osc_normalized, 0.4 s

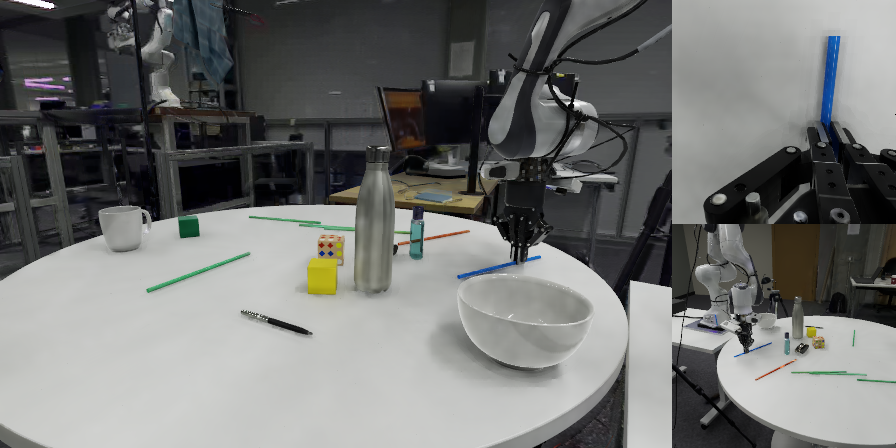R 354 -268 14, 0 0 -100, -91 42 1, 7. Camera 196 605 285, 57 -78 -24, -81 -59 0

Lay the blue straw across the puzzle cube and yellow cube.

[0.235, 0.038, 0.435, -0.005, -0.003, 0.016, 0.99]
